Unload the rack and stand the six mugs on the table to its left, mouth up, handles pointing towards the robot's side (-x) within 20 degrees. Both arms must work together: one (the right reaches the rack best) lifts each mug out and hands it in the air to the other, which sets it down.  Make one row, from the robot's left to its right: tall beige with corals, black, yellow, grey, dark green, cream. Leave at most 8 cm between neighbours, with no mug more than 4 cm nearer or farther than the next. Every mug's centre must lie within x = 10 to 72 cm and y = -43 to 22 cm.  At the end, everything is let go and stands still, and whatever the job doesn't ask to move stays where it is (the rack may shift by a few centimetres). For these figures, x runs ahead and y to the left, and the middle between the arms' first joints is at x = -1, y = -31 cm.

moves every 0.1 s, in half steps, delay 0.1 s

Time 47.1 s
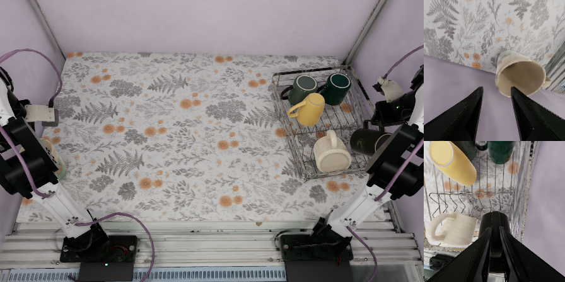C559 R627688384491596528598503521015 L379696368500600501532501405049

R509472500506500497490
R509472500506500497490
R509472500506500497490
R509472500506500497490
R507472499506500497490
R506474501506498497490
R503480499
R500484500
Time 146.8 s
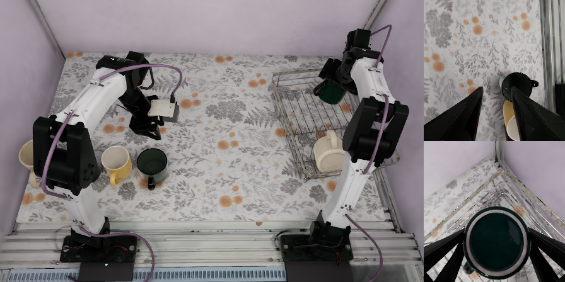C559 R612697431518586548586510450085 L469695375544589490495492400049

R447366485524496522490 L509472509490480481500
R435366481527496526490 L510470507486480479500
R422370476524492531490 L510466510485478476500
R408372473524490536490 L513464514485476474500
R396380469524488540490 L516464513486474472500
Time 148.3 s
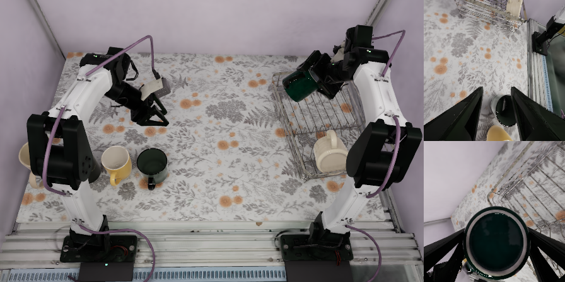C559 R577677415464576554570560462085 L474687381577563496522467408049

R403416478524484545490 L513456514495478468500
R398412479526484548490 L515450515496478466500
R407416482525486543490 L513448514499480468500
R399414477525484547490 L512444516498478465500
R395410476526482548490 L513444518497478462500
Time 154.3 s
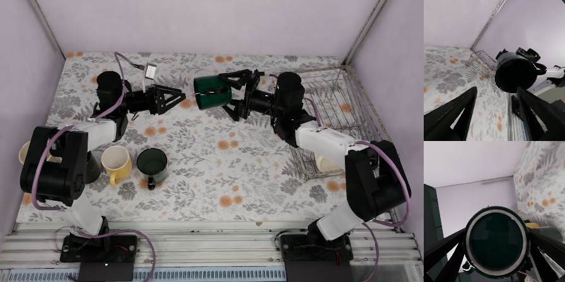C559 R511666393410507542502599487085 L488673391596500527520431430071

R499482502 L547482527509496496500
R501484503 L537480529509494496500
R499484502 L529478527509494496500
R499482502 L523478524509494496500
R499482502 L520480522509496496500
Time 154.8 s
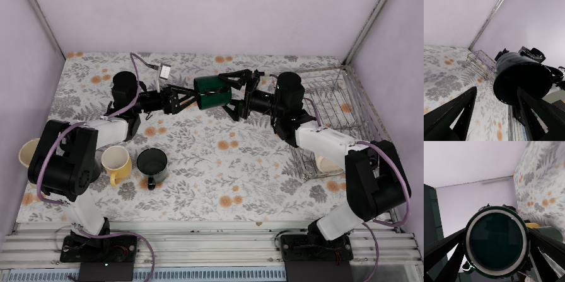C559 R511666393410507542502599487085 L496674393596500527520432430071

R501484503 L516480520508496498500
R499482502 L517480518508498498500
R499484502 L517480518508498498500
R499484502 L520484518506498497500
R501482503 L514486516505498498500
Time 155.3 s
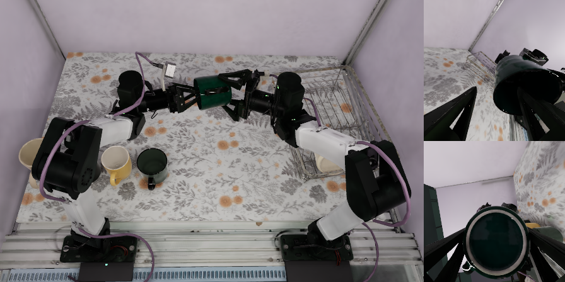C559 R511666393410507542502599487085 L499674394596499528520432429071

R501484503 L509484514506498497500
R499484502 L502480513506498497500
R499482502 L502480513506498497500
R501484503 L502480513506498497500
R501484503 L501480512508500498500
R501482503 L502480510506500497500
R499482502 L502480510508500498500
R499484502 L502480510506500497500
R499484502 L502480510508500498500
R501482503 L502480510508500498500
R499482502 L502480510508500498500
R499482502 L502480510506500497500
R499484502 L502480510506500497500
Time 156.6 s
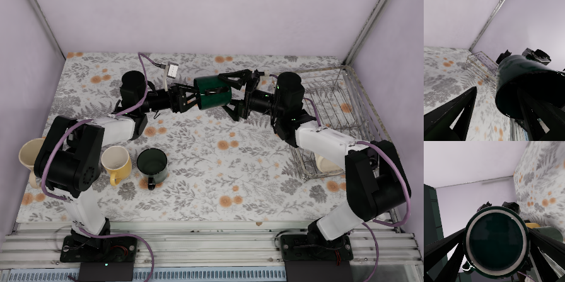C559 R511666393410507542502599487085 L500674395596499529520432430071

R499482502 L502482510506500497500
R499482502 L501486507
R499484502 L501486507
R499482502 L501486507
R499484502 L501486507
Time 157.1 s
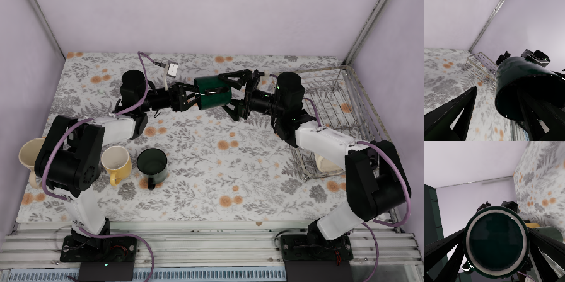C559 R511666393410507542502599487085 L500673395596499529520432429071

R499484502 L501486507
R499482502 L501486507
R499484502 L501486507
R499482502 L502488505
R499484502 L501492503
R499484502
R501484503
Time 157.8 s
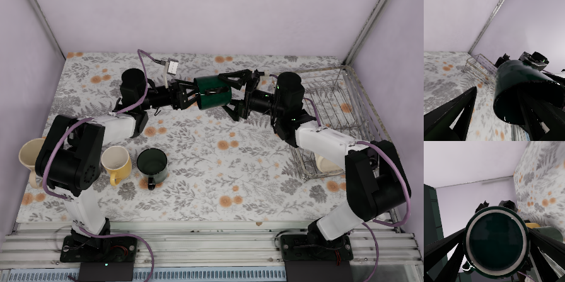C559 R511666393410507542502599487085 L500672396596497529520434428071

R499484502
R499484502 L500498500500500500460
R501484503 L499496497500500500460
R501482503 L499494497500500500460
R499484502 L499496497500500500467
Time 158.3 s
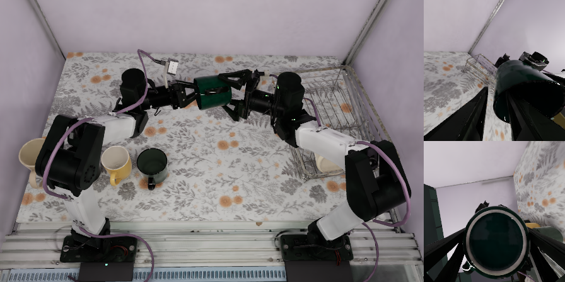C559 R511666393410507542502599487085 L500672396596497529519434428027

R499484502 L499496497500500500473
R501486503 L499496497500500500491
R501486503507500499490 L500496496496502500491
R501486503507500499490 L500494496494502499492
R501486503507500499490 L500496496494502499492
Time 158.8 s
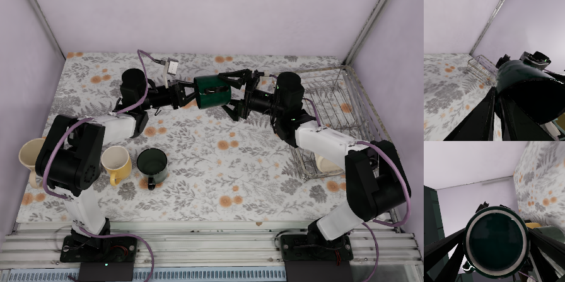C559 R510665393410507543501599485085 L500672397595497530521436426008

R501486503509500500490 L500496496494502499492
R501486503509500500490 L500496496494502499492
R501486503509500500490 L500496496494502499492
R501486503509500500490 L500494496494502499492
R501486503509500500490 L500496496494502499492
R501486503509500500490 L500496496494502499492
R501486503507500499490 L500496496494502499492
R501488503507500499490 L500496496494502499492
R502488501507500499490 L500496496494502499492
R500488500507500499490 L500496496494502499492
R500488500507500499490 L500496496494502499492
R502488501507500499490 L500496496494502499492
R502488501507500499490 L500496496
R500488500507500499490 L500496496
R500488500507498499490 L500496496
R500488500510498498490 L500496496
R500488500510498498490 L500496496
R500488500510498498490 L500496496
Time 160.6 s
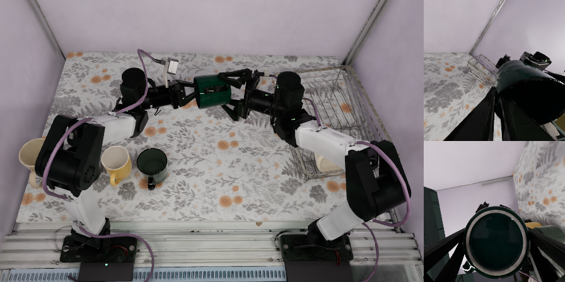C559 R510665393410508542500599483085 L500672397595498530521435427008

R500488500510500498490 L500498496
R502488501512500499490 L500498496
R502488501512500499490 L500498496
R502488501512500499490 L500498496
R502488501512500499490 L500498496
R502488501512500499490 L500498496
R502488501512500499490 L500498496
R502488501513500498490 L500498496
R502490501512500499514 L500498496
R502490501510500498509 L500498496
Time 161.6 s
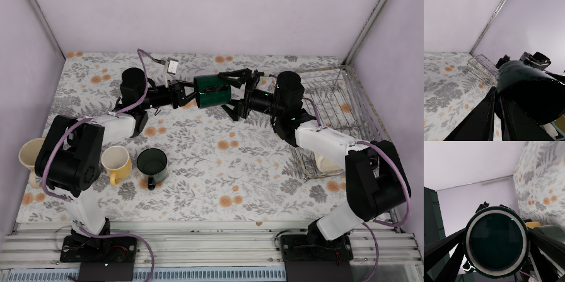C559 R510665393410508542500599483085 L500672397595498530521434428008

R502490501510500498508 L500498496
R502506501 L499498502514498503494
R502516501488502498500 L500502504522496505494
R504520502483502498500 L499506506526496507494
R504522502483502498500 L501506507528496508494
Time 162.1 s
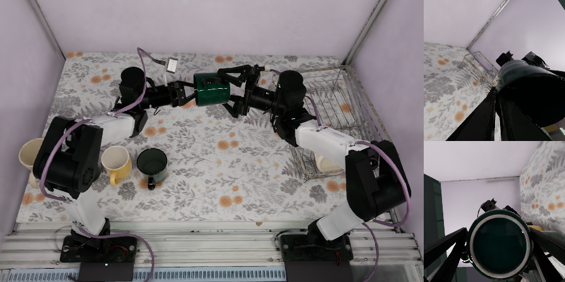C559 R510661393409502541500600496093 L500671395596498528517425436006

R504522502483502498500 L501506507528496508494
R524522493482502495500 L486514497530500512494
R547524484481504492500 L472524485534502518494
R573528473482504479500 L471536473537510529494
R597536468482506466500 L472554467540516540494
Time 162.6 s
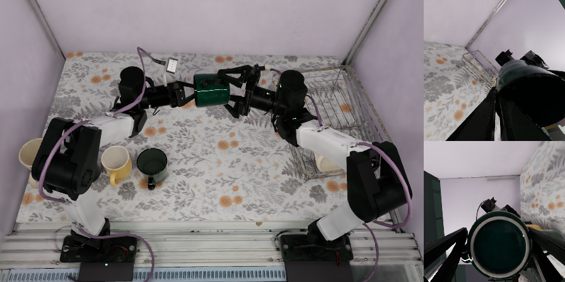C559 R512659391408502540502600499093 L500669392597499524515427433006

R582546474479506468500 L477564483535510537494
R567576463468500458500 L485566490537512540494
R559604461458498451500 L490552490545518542494
R568614457454498441500 L492538489552524546494
R578606451456502438500 L492532485556530548494
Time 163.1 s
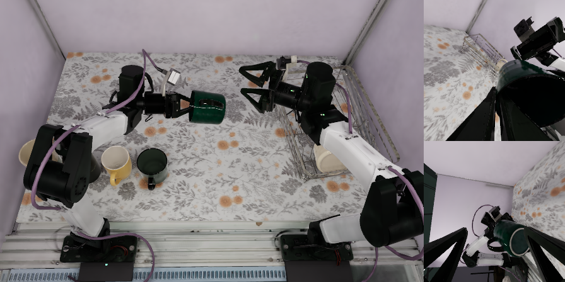C559 R528654390414515548523597511093 L497679386597519514523432430006

R576600443459500437500 L492540477555532550494
R574606438457502436500 L491552475551534552494
R577612437455504435500 L492564473548536555494
R579612433454506437500 L496570473543540555494
R578606431456508438500 L495578475539542555494
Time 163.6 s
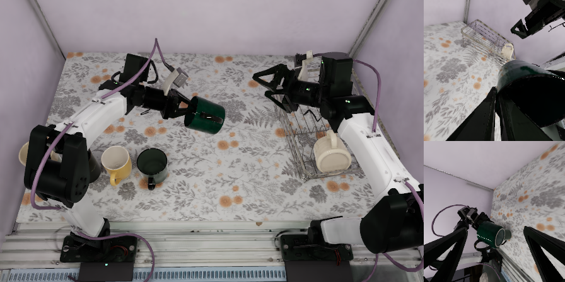C559 R539657388425541552555582514093 L496680382591541505527452417006

R579600429459508437500 L494582477536544556494
R580594427459510437500 L492578477536544556494
R582588428461510438500 L492572477535546553494
R584586427462512439500 L491568479535548553494
R585584425462512439500 L489568483533548552494
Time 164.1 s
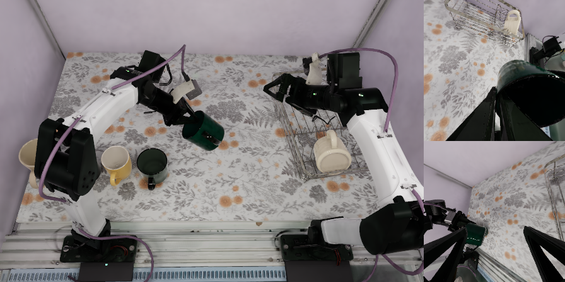C559 R550661385445562556580558514093 L496687377576565497524467409006

R587582422462514439500 L490568485531548553494
R589578423465514438500 L488568484531550553494
R589576423467514439500 L487568486528550554494
R592574422467514439500 L486568488528552554494
R594576421467514439500 L483570489527552555494
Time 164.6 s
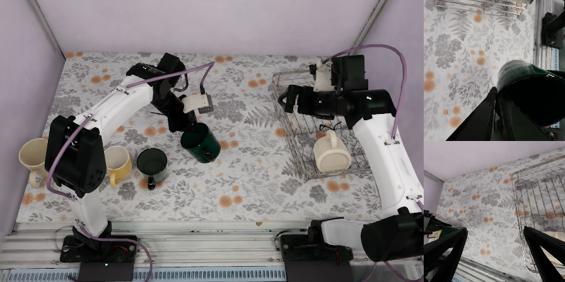C559 R563664381472574561596527511093 L496694373555583493516482403006

R598580419467514439500 L482570491527552555494
R603588417465514438500 L480572491524552556494
R581590421461514454500 L480558499519546544494
R583592422460514456500 L478558502518546543494
R565588430461514468500 L478548507516540534494
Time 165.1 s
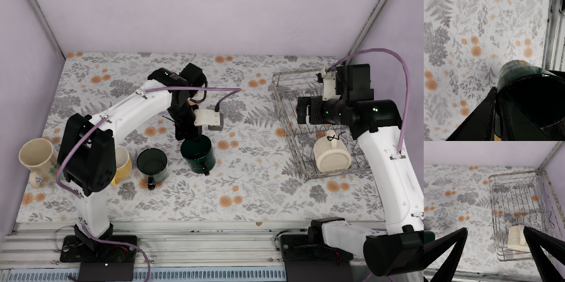C559 R575665378497575566600497508093 L496700370533594495505492400006

R570590429461514470500 L479550505515542535494
R566584431464514474500 L483550502513544534494
R564582435466512475500 L484554500512544536494
R556578437467512480500 L483554502511544535494
R542576443467510485500 L482546504508540532494
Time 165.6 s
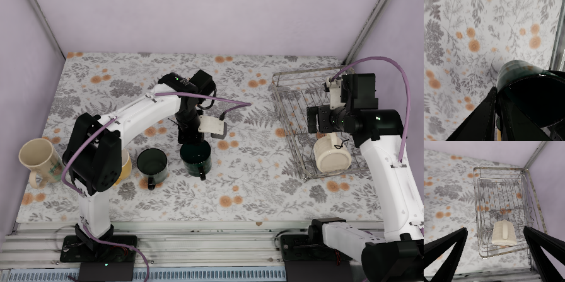C559 R584669374511575565598480506093 L496704369521598498498498400006

R535576446466512491500 L478544507507538529494
R529578450466510495500 L478544507507538529494
R529582450466512500500 L481546506507540529494
R526584451465512502500 L482548504506540531494
R520582450466510504500 L482552504504540531494
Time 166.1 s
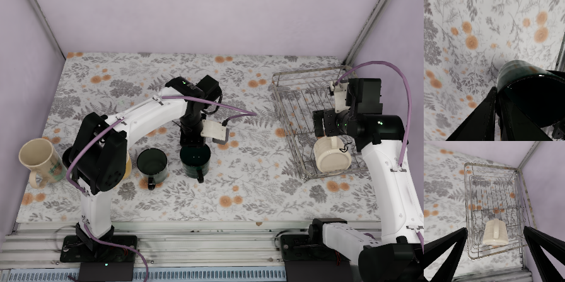C559 R590670374517574565597474504093 L496707369514599500495501400006

R515580451468508505500 L479550505505540530494
R509578450467508507500 L478544507504538527494
R502576449466508509500 L480534507504536522494
R500574450468508510500 L480532507502536522494
R498574449466510509500 L481532506501534519494
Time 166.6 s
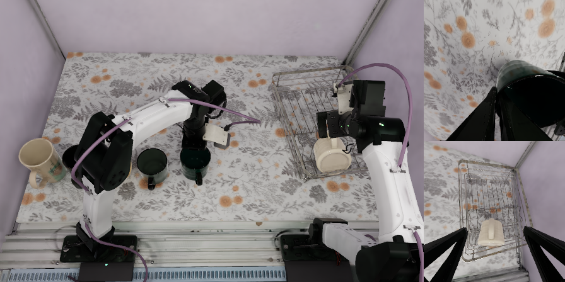C559 R592671374518574565596472504093 L496709369509600501492502400006

R499574447466510509500 L481532506501534519494
R499574447465510511500 L481532506501534519494
R499574447465510511500 L481532506501534519494
R497574446465510511500 L482532504501534519494
R499574447465510511500 L482532504501534519494
R499574447465510511500 L482532504501534519494
R499574447465510511500 L482532504501534519494
R497574446465510511500 L482532504499534520494
R497574446465510511500 L482530504500534518494
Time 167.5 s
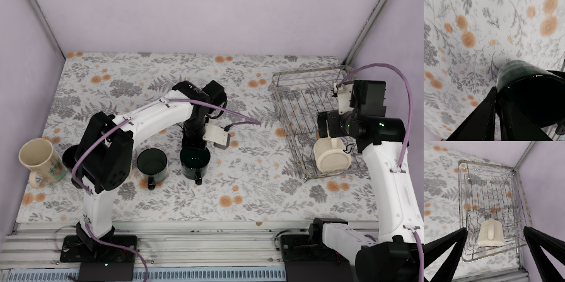C559 R592672374518574565596472504093 L495711369506600502490503401006

R498570449468510510500 L486520501500530513494
R497564451468510510500 L491506504501528507494
R497564451468510510500 L492502502502526505494
R497562451470510509500 L493502501502526505494
R497562451470510509500 L493502501502526505494
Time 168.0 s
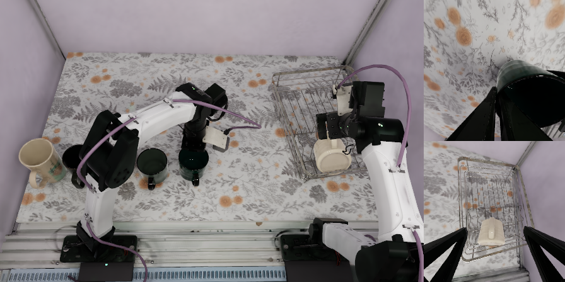C559 R592673374518574564596472505093 L495713370503600501488502401006

R497562451470510509500 L493502501501526507494
R499558452470510509500 L493502501501526507494
R499558452470510509500 L493502501501526507494
R498552453471508507500 L493502501502526505494
R498548458473508508500 L495502502500524504494
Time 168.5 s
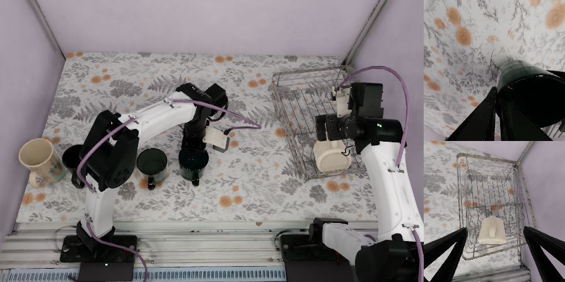C559 R592674373518576563596473504093 L495713370503600502487502401006

R498546458474508506500 L495502502500524504494
R498546458474506506500 L495502502500522504494
R498546458474506506500 L495502502500522504494
R499546459474506506500 L496514500499522502494
R497546460474506506500 L497524501500524500494
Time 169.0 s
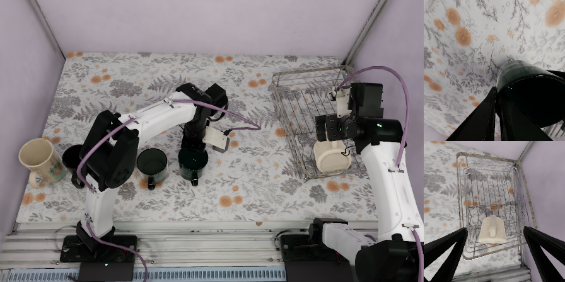C559 R592675373518576562596474504093 L495713370503600502486502401006

R497546460474506506500 L497524501500524500494
R498546461474506506500 L495530497499524497494
R497546460474506506500 L496528498500524496494
R497546460474506506500 L497530496498526495494
R498546461474506506500 L499524497499526493494
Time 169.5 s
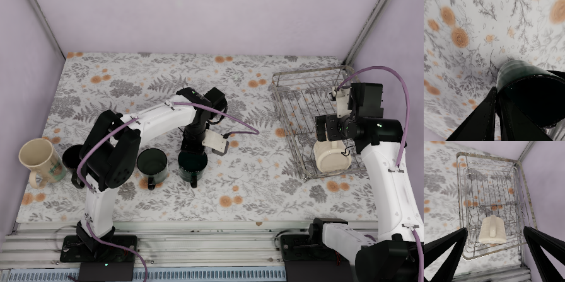C559 R592675373518576562596474504093 L494718369503600502483502402006

R498546461474506506500 L503514499499524493494
R497546460474506506500 L501514498500522491494
R497546460474506506500 L498514499499522493494
R498546461474506506500 L496514498499522493494
R498546461474506506500 L496512498500520496494
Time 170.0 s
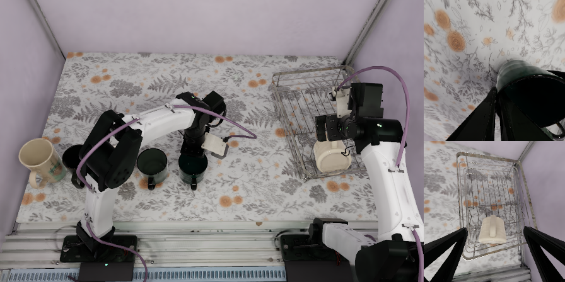C559 R592675373518576562596474504093 L495720369506600502480503402006

R498546461474506506500 L495510497500520496494
R498546461474506506500 L496510498499518497494
R498546461474506506500 L496510498499518497494
R497544462477506506500 L496510498499518497494
R497536467479504505500 L496510498499518497494
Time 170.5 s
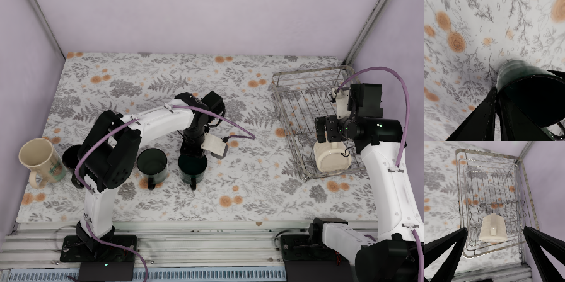C559 R592677371518579559597475504093 L495720369507600502479504402006

R498526474485502503500 L496510498499518497494
R499516481487502502500 L496510498499518497494
R500514484490502502500 L496510498499518497494
R500512484490502502500 L495510497498518499494
R499512486491500500500 L495510497498516499494
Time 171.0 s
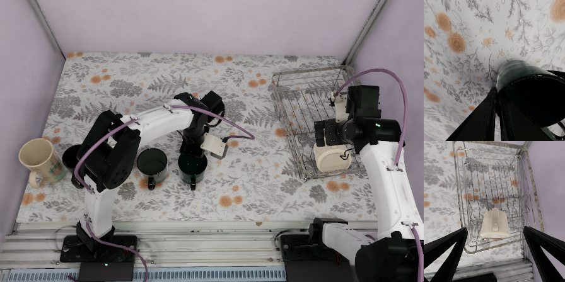C559 R592679370518581556597477503093 L495720369508600502477504403006

R499510486491500500500 L495510497498514499494
R500510487491500500500 L495510497499512502494
R500510487491500500500 L495510497499512502494
R500510487491500500500 L495510497499512502494
R500510487491500500500 L495510497499512502494
R500510487491500500500 L495510497499510502494
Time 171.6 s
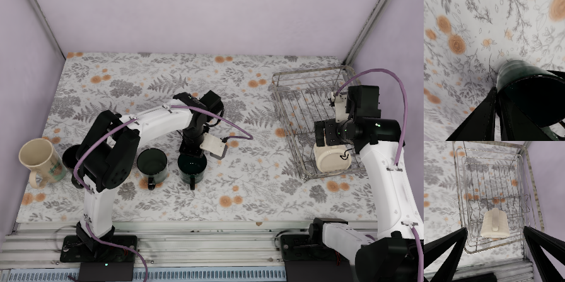C559 R592679370518581555597477503093 L495720369509600502476504403006

R499508488493500501500 L495510497499510502494
R500504491 L495510497499510502494
R500502496 L495510497499510502494
L495510497499510502494
L495510497499510502494
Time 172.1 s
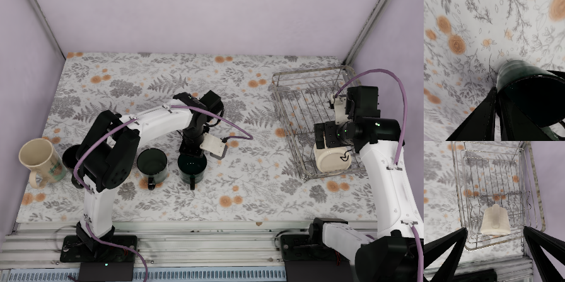C559 R592680368518583553597477504093 L495720369509600502475504403006

L495510497498510504494
R503510504500502500460 L495510497498508504494
R508524511500504500460 L495510497498508504494
R512542520502506501466 L495510497498506504494
R516550529502506501491 L495510497498506504494
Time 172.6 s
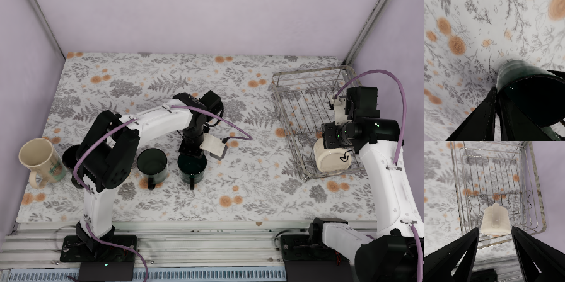C559 R593684368518584551597477504051 L495720370510600502474504403006

R513540534506506501494 L495510497498506504494
R511526538509504500500 L495510497498506504494
R508518536512502499500 L495510497498506504494
R508516532511500501500 L495510497498506504494
R505514528509500500500 L495510497498504504494
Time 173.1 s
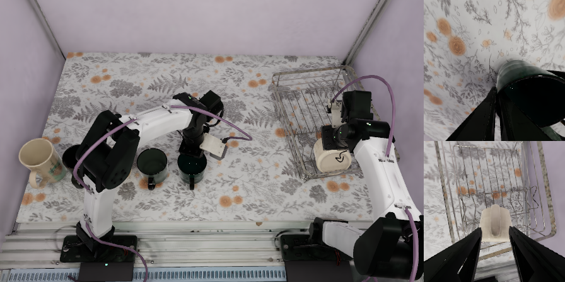C559 R595691372519585549597478501045 L496720370510600502473505404006

R505510525507500499500 L493510496
R503510524507498499500 L493510496
R504512522505498498500 L493510496
R505514521 L493510496
R504510518 L493510496
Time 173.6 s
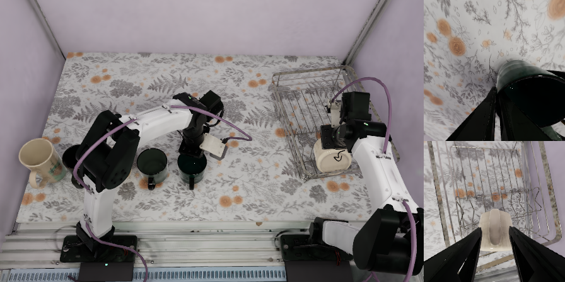C559 R596694374519584550598478500045 L496720370510599502473505404006

R503504515505498498500 L493510496
R501498512505498498500 L493510496
R501498512505498498500 L493510496
R500498509 L493510496
R500498509 L493510496
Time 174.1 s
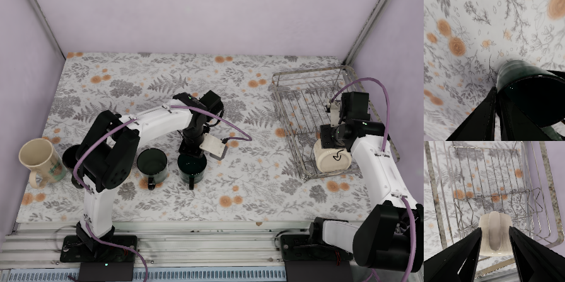C559 R596695375519584551598478499045 L496720370510599502473505404006

R501500507 L493510496
R501500507 L493510496
R501500507 L493510496
R501498507 L493510496
R501498507 L493510496
R499498506 L493510496
R499498506 L493510496
R500500504 L493510496
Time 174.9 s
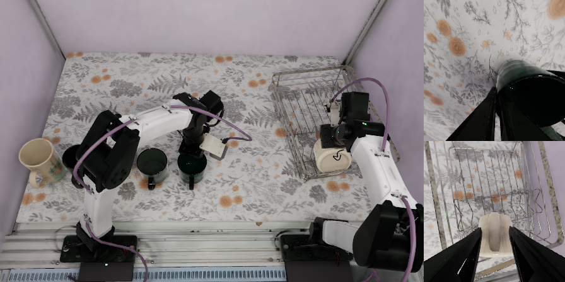C559 R596695375519584551598478499045 L496720370510599502473505404006

R500500504 L493510496
R500500504 L493510496
R500498504 L493508496
R500498504 L493510496
R500498504 L493510496
R500498504 L493508496
L493510496
L493510496
L493510496
L493508496
R499500502501498498460 L493510496498502504540
R499500502501498498460 L493510496498502504540
R500500500500498500471 L495508497498502504537
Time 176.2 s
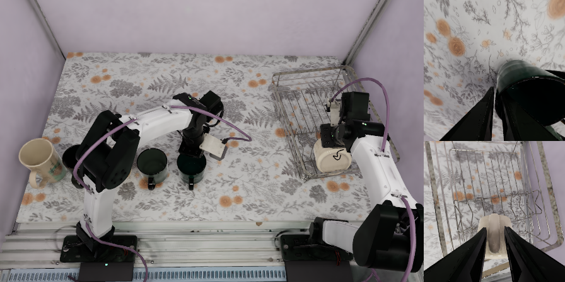C559 R596695376519583552598478500017 L495721369509600501472504404043

R500500500500500500484 L499500502499502502506
R500500500500500500484
R500500500500500500484
hold
hold
hold
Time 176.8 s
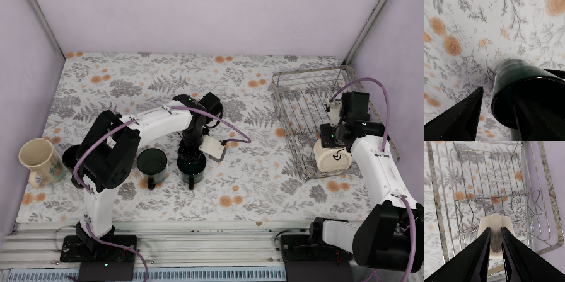C559 R596695376519583552598478500017 L495722369509600501472503404049

L500498504
L500490504
L502482505
L500476504
L500474504
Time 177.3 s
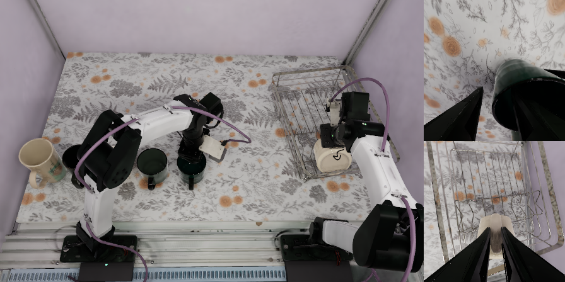C559 R596695376519583552598478500017 L495721369509600501471503404049

R503500504496500498490 L498472504
R503498506494500499490 L496468503
R502496510491500500490 L496466503
R502496513488500501490 L495464502
R502494513488500501490 L495464502
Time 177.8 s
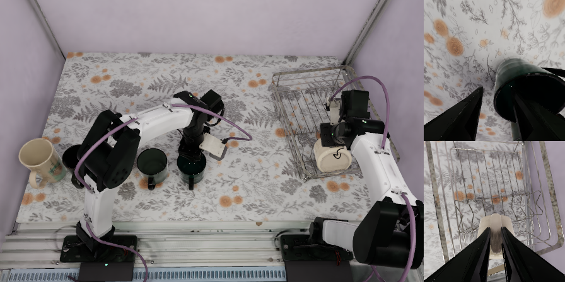C559 R596695377518585550598478501017 L495719369508600500471502404049

R502490513487500502490 L495462502
R502484513486500501490 L496460503
R502480513486500501490 L496456503
R502474510486500501490 L496454503505498496500
R502470508486500501490 L496454503505498496500
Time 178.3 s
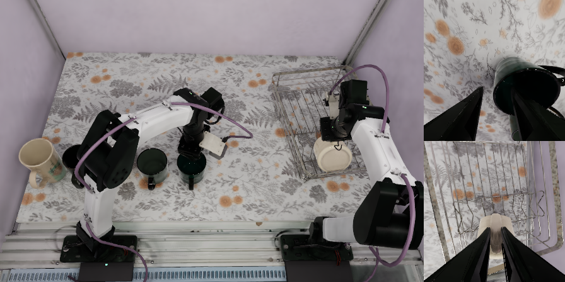C559 R596695380517589541598480503017 L495717369507600499471501404049

R502468505490500502490 L496454503505498496500
R503462504 L496454503506498497500
R503454504498502499490 L498454504507498495500
R504448505 L496454503507498495500
R504448505499502497490 L496452503507498495500
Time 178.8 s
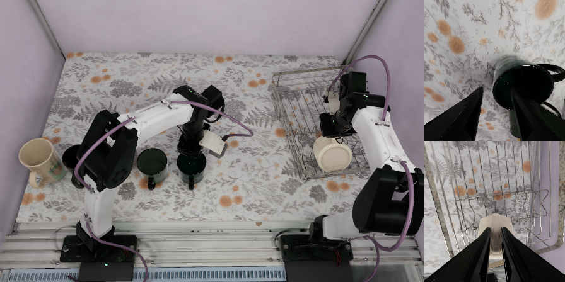C559 R596694380515592535598482505017 L494715369506600498471500404049

R506452501 L497450505507498495500
R504454500499502497490 L497450505507498495500
R505456503 L497454505507498495500
R505454503 L496456503506498497500
R504454500 L495454502506498497500
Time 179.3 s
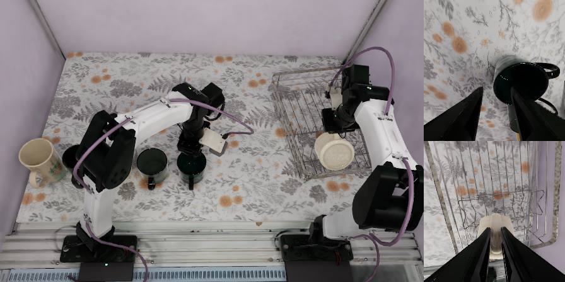C559 R596690380515593533598483506017 L494712369507600499471501404049

R505452498 L496452503506498497500
R505450498 L496452503507498495500
R504454500 L495454502507498495500
R504458500505502496490 L495460502506498497500
R504464500505502496490 L495462502506498497500
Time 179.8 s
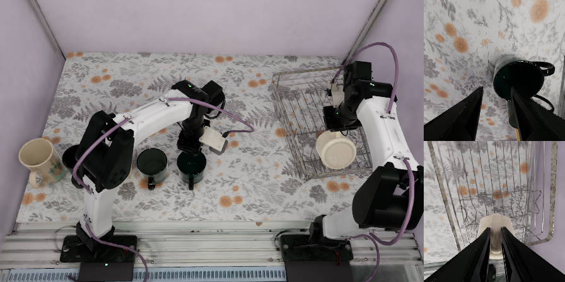C559 R596688380515594532598483506017 L494710369507600498471500404049

R506466501505502496490 L495464504507498495500
R505468503505502496490 L495468504507498495500
R506466506506502497490 L495468504507498495500
R506466506506502497490 L496468503507498495500
R506468506506502497490 L496468503507498495500
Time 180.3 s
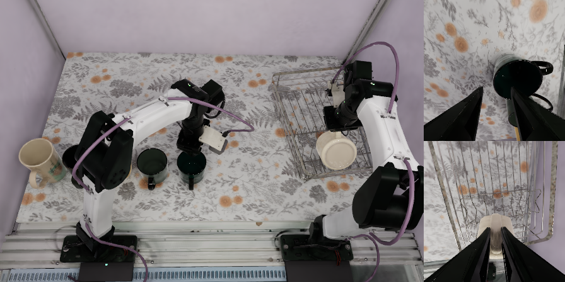C559 R596688380514594531598483506017 L494710369507600499471501404049

R506468506506502497490 L498468504507498495500
R506468506506502497490 L496468503507498495500
R506468506506502497490 L496468503507500495500
R506468506506502497490 L496468503507498495500
R504472505506502497490 L496470503506498497500
R504482500 L498470504506498497500
R505492496 L496470503506498497500
R505494496 L498470504507498495500
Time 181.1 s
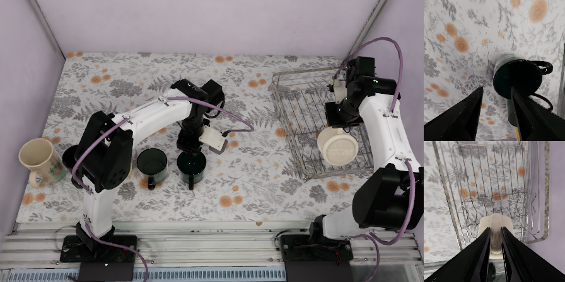C559 R596684381515593533598483505017 L494709369507600498471500404049

R504494497 L498470504507498495500
R505494498 L498470504507498495500
R505494498 L498470504507498495500
R505494498 L498470504507498495500
R505494498 L498470504507498495500
R505494498 L498472504506498497500
